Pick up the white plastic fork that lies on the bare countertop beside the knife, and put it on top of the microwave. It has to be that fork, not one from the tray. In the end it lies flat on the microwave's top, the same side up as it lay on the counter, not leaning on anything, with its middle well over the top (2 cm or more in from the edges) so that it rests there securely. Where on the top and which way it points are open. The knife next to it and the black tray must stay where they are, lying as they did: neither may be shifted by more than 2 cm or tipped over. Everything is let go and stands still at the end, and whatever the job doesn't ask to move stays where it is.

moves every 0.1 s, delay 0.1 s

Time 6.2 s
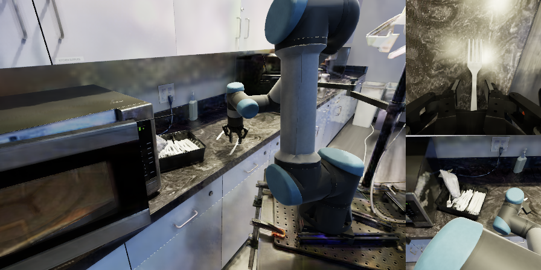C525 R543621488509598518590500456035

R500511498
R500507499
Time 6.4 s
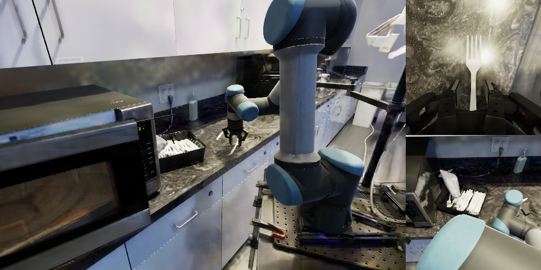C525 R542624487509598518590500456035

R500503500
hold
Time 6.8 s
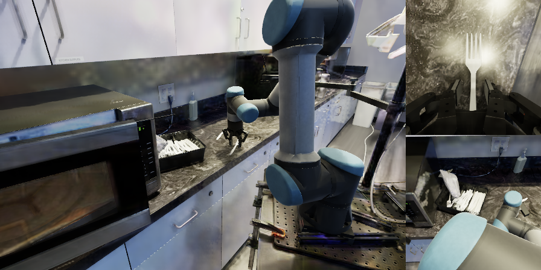C525 R542625487509598518590500456035

hold
R500500500501500500465
R500500500500500500465
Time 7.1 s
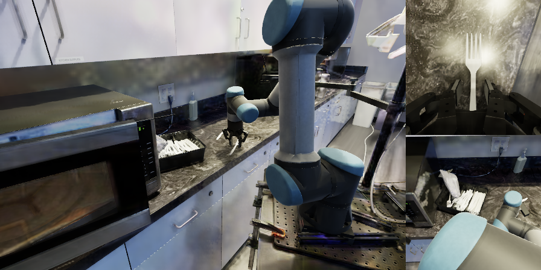C525 R542625487509598518590500456035

R500500500500500500465
hold
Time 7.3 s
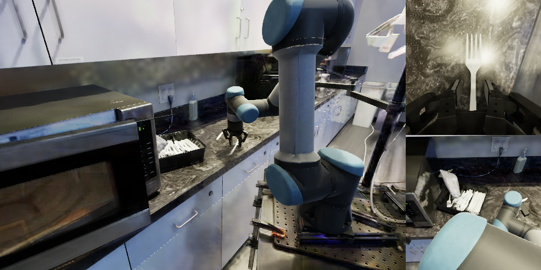C525 R542625487509598519590500456031

R500500500500500500473
R500500500500500500488
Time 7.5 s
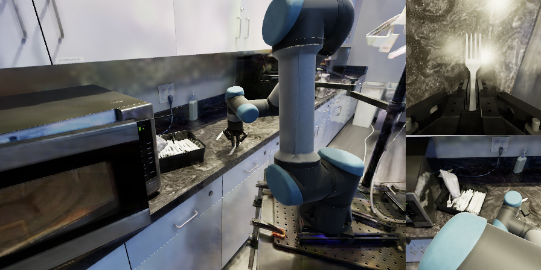C525 R542625487509598519590500456010

R499492500500500500491
R499483499500500500491
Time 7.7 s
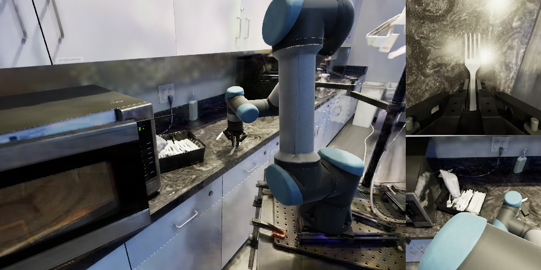C525 R542625487509598518590500456008

R492467494500500500491
R485451489
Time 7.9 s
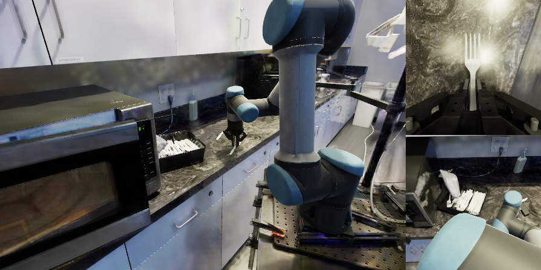C525 R542624487509598518590500456008

R478447483
R473447479
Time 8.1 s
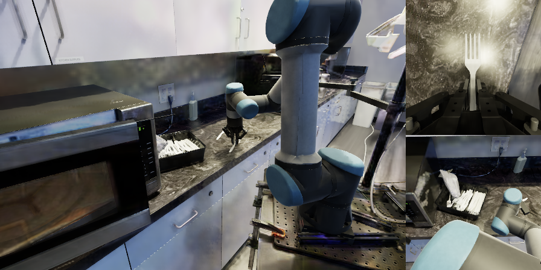C525 R541619486509598518590499456008

R478460483
R484473488
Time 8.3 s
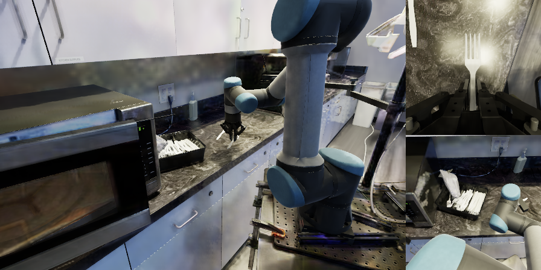C525 R538613483509598518590499456008

R490484494
R495490498
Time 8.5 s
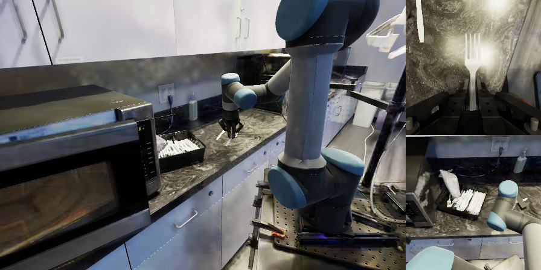C525 R536609481509598518590499456008

R498494500
R500498501
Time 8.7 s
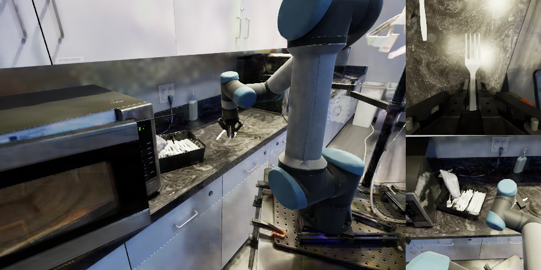C525 R535608481509598518590500456008

R501500502
R502502502
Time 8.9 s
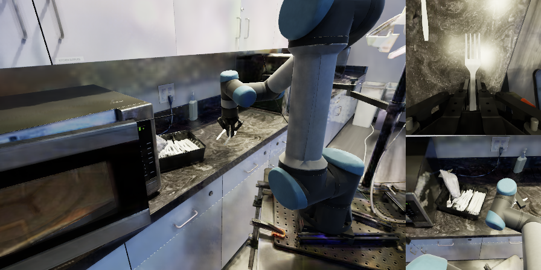C525 R534607481509598518590500456008

R502502502
R502503501
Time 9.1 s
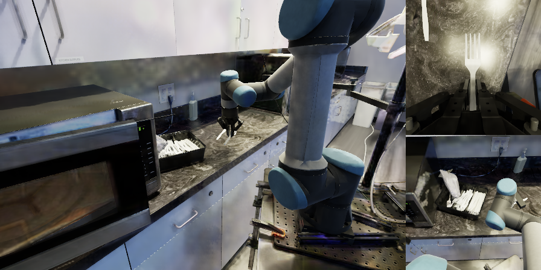C525 R534607481509598519590500456008

R501503501
R501503500
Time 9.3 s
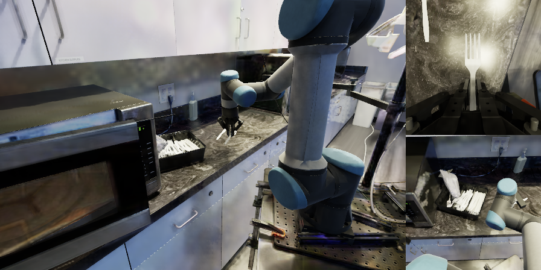C525 R535607481509598519590500456008

R500503499
R500502499
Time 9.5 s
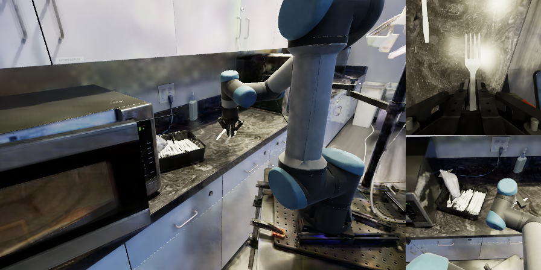C525 R535607481509598519590500456008

R500501498
hold
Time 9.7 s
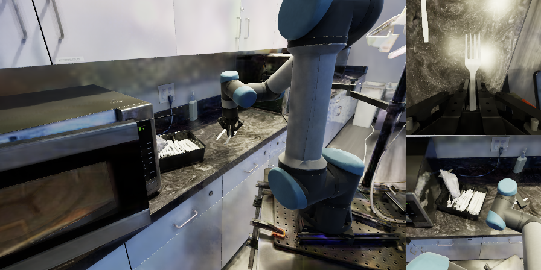C525 R535607481509598519590500456008

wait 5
R497492499
R494484497
R486467492
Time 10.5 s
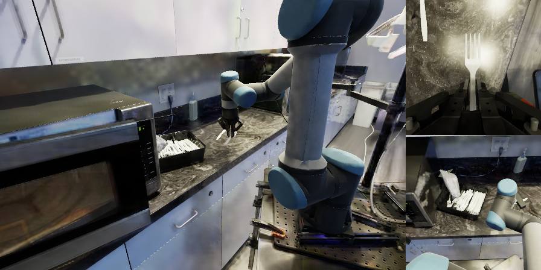C525 R535607481509598518590500456008

R480451489
R470432482
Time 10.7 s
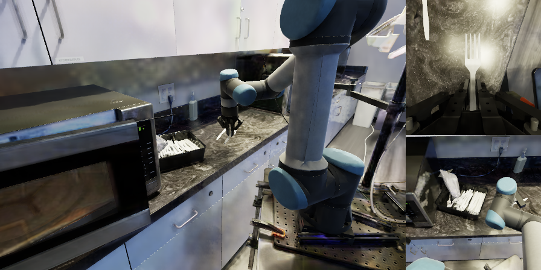C525 R533604480509598518590500456008

R462418477
R455410471501502500491
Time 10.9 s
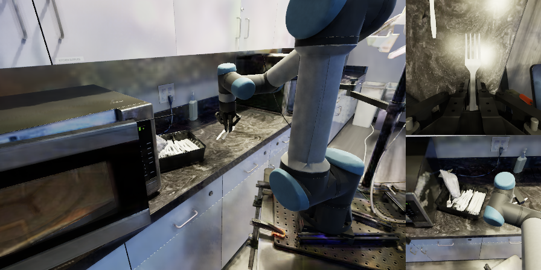C525 R530597478509598518590500456008

R450406467
R445406463501503500491
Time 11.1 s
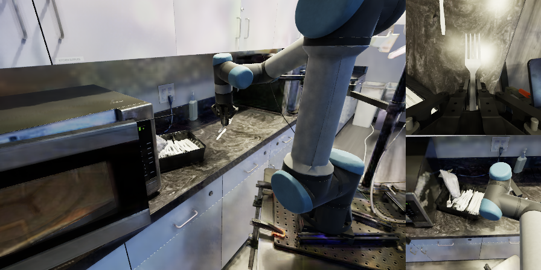C525 R525587475509598518590500456008

R442408459501504500491
R438411456501504500491
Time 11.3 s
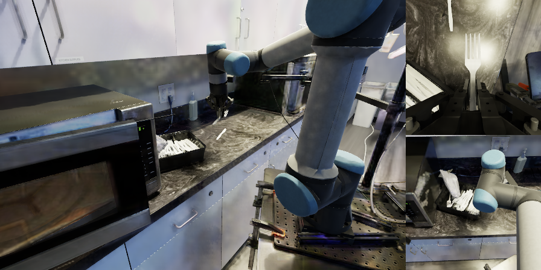C525 R518576471510598518589500455008

R435415452500505500491
R432420449500505500491
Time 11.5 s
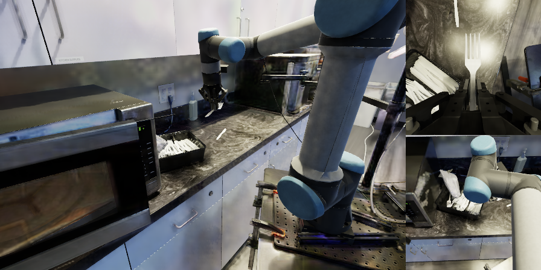C525 R511565465510598518588500453008

R429425446500506500491
R426431443500506500491
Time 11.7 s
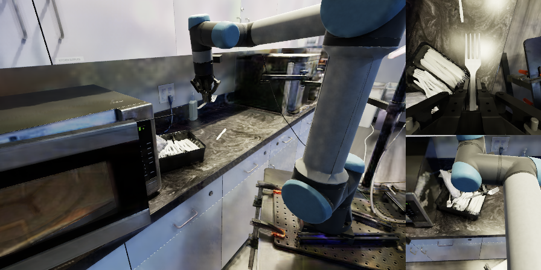C525 R503555459510598518587500451008

R424436441501506500491
R421443438501506500491
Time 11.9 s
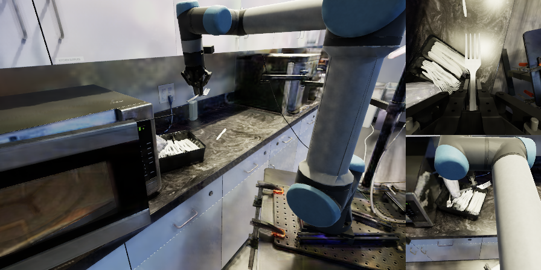C525 R494547453511598517586500449008

R419448436501505500491
R417456433500505500491
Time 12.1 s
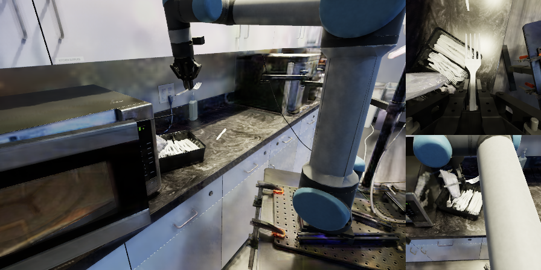C525 R484540445511598517585500447008

R415462431500505500491
R414470429500505500491
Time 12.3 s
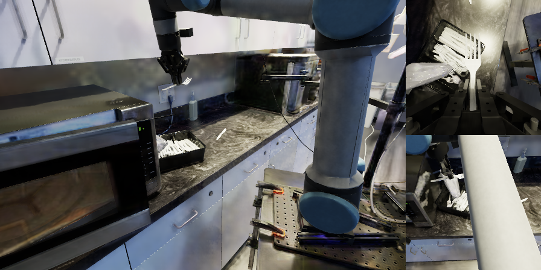C525 R474534438511598517583500445008

R413476427500505500491
R413485425500504500491
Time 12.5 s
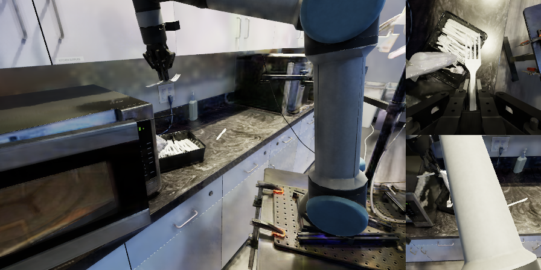C525 R464530429512598517582500443008

R413493424500503500491
R417504426
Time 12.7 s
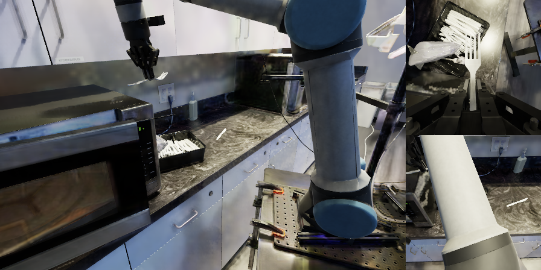C525 R454527421512598517581500442008

R421513429
R434523440
